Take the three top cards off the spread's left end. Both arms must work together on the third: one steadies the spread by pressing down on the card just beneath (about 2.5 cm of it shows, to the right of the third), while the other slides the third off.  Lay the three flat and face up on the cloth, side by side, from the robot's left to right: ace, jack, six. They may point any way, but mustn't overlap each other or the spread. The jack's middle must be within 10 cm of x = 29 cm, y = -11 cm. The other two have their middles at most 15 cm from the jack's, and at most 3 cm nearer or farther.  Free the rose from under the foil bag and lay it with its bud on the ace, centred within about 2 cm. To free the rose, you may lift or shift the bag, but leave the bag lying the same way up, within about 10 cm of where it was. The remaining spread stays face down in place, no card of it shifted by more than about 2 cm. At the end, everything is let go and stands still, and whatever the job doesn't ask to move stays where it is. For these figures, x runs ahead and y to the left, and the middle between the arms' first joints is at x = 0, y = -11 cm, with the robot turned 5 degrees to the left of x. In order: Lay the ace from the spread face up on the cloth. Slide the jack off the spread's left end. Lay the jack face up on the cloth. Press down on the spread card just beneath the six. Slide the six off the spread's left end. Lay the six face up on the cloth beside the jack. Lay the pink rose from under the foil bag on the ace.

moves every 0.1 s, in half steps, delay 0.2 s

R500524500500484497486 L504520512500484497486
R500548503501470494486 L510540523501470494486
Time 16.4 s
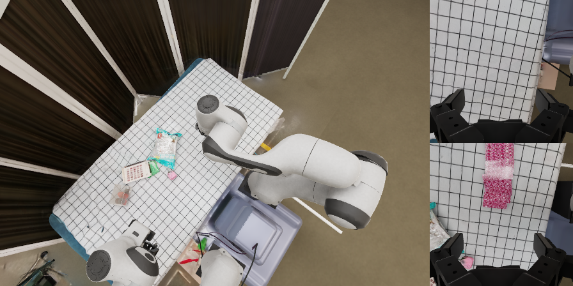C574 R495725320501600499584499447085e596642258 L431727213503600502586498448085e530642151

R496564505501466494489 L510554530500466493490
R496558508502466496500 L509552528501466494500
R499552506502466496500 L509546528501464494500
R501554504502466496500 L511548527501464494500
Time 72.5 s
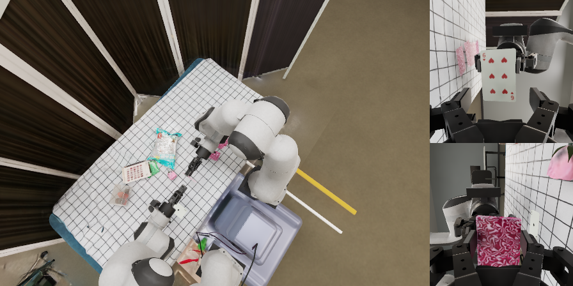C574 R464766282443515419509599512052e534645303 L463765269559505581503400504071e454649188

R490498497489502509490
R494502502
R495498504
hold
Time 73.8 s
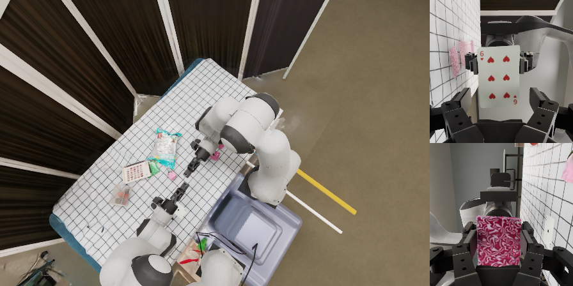C574 R462765281441500419500600500052e528650309 L465765273559501581501400500071e452651190

L506502511
L504502509
L504502509
L504502509500500500473
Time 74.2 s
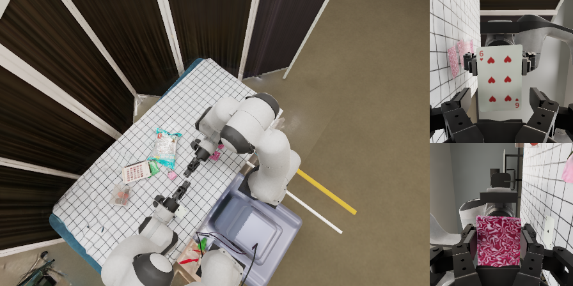C574 R462765281441500420500600500052e528650309 L467765275559501581501400500071e452652191

L502502506500500500473
L498502501500500500476
L500500500500500500485
L500500500500500500491
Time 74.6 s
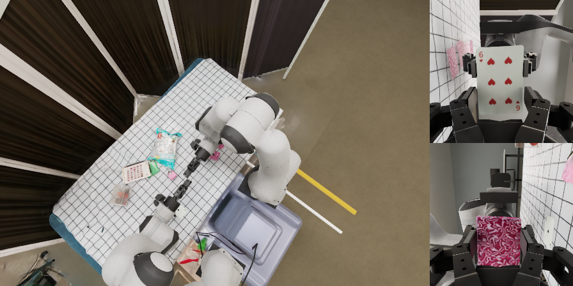C574 R462765281441500420500600500052e528650309 L468765276559500581500400500055e452652191

L500500500500500500491
R500500500500500500519 L500500500500500500491
R500500500500500500519
R504500505500500500519
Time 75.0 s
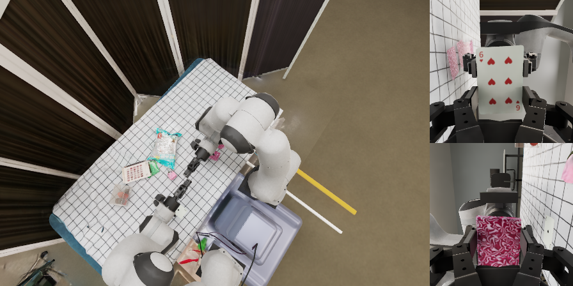C574 R462765281441500420500600500052e528650309 L468765276559500581500400500052e452652191

R504500509500500500510
R518502524502500499500 L503510498487500510490
R529504538503498498500 L508520497476500518490
R533510540513496487500 L510518497469500522490
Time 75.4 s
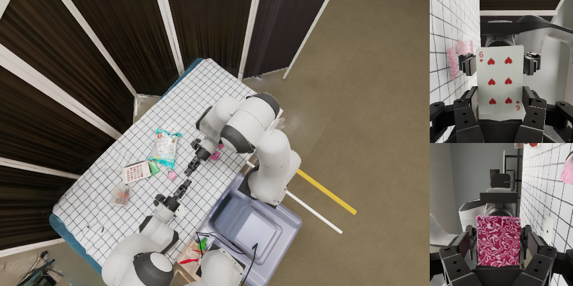C574 R462765282440500420500600500071e528650310 L468765276559500581500400500052e452652191

R527516532520494477500 L513516497470500520490
R522518519525492473500 L508522494470500523490
R523518517523492475500 L508522494471500522490
R529524525525492476500 L509518496470498520490
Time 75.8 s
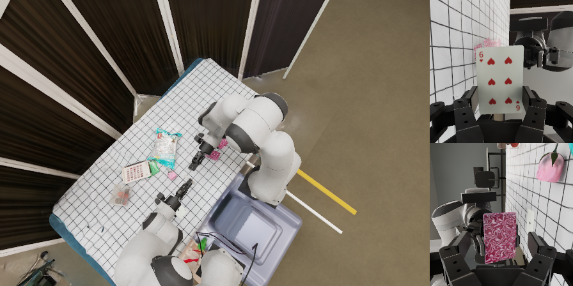C574 R468768289443516419511599511071e533647307 L469771275557528577517404522052e466644191

R528522527525492476500 L509520496470498520490
R525520523527492477500 L508520494470498523490
R525522523527490477500 L508518497471500522490
R527522525529490478500 L509518496470500520490
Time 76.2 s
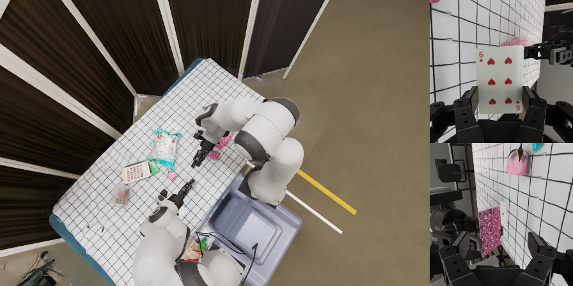C574 R473772294452540422527591530071e539642300 L470776274550552569532415542052e478639191

R525522526527490479500 L508520494470500520490
R527522525528492481500 L507520492470498520490
R528522524529490482500 L508520494471498522490
R527520525531490481500 L508520494471500522490
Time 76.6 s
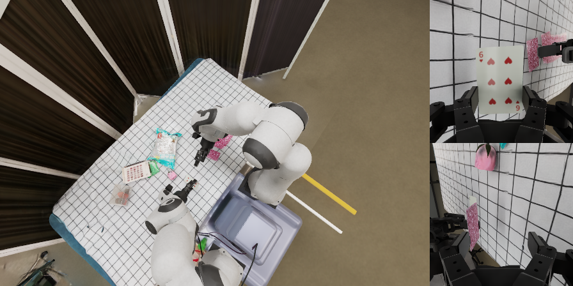C574 R478777300465562430538578550071e544638295 L472780273540573555544432559052e486637191

R527520525531490481500 L506520495470500520490
R524520525531490484500 L505520496470500520490
R527522525532492486500 L504522495469498522490
R527522525533492487500 L505522494469498522490
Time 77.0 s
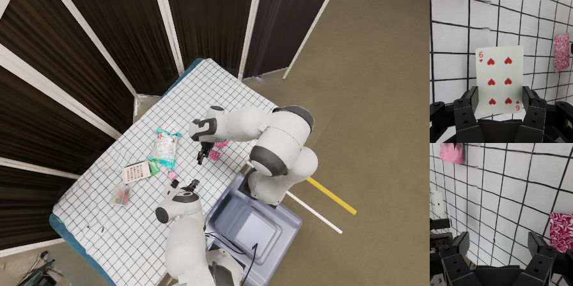C574 R484781305478580444542559568071e548637290 L473784271527588538553453571052e489637193

R525520523533492487500 L506522491469500522490
R525520523533492487500 L503522490469500522490
R523520527534492489500 L501522489468498524490
R514512515521496494500 L502516493476498518490
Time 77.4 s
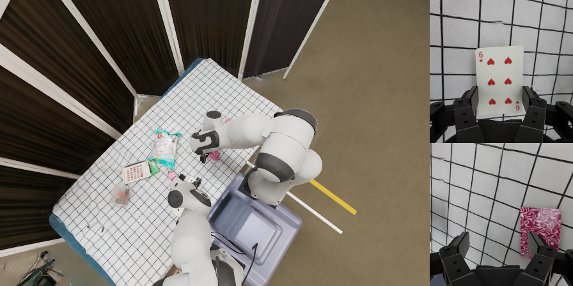C574 R489786311489592464542538583071e550636287 L474789270514597519558476578052e489638197

R514510512518498494500 L502518493481498517490
R513508517521496494500 L499518496485500514490
R516512518524496495500 L498518497487500510490
R509508506512498496500 L499508498494498505490
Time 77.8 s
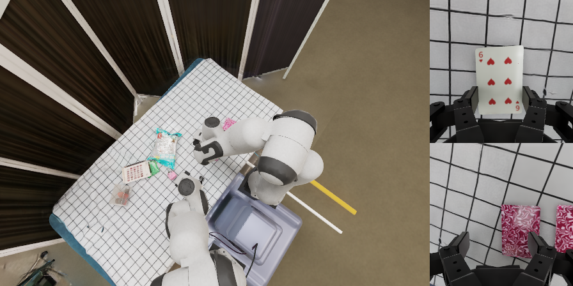C574 R492789314494598480541521589071e550635285 L475792269503600505559494580052e489640200

R506504508508498497500 L498506501
R506504511510498497500 L499510498
R510508513515498496500 L499516498
R510512510516498495500 L500516500498500501490
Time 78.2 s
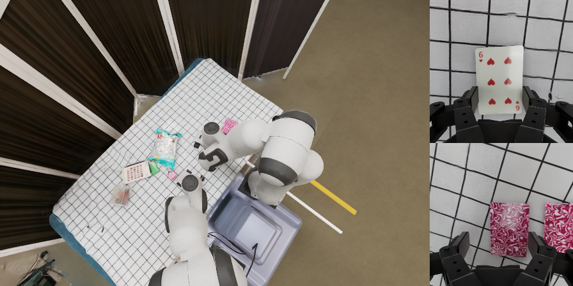C574 R494790316497599490539511591071e550635285 L475794269500600501559499581052e488641203

R509510511515498496500 L498514501
R504508509509498498500 L498506501498500501519
R504504505 L498500501500500500519
L500498500500500500518
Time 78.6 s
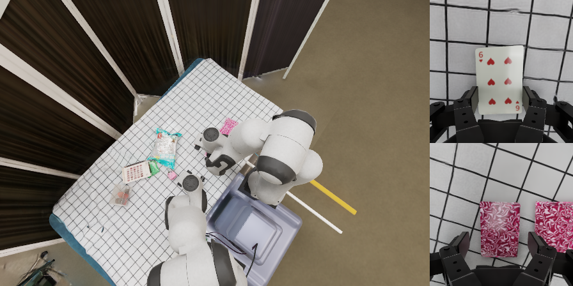C574 R496791318499600500538501592071e550636286 L475798268500600500559500580052e487642205

L500498500500500500510
hold
hold
hold
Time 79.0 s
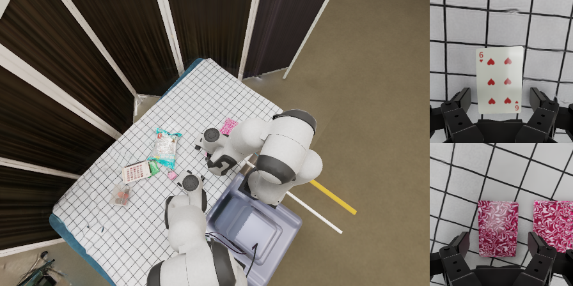C574 R496792319499600500538500592071e550636286 L475798269500600500560500580071e487642206

hold
hold
hold
R500510500
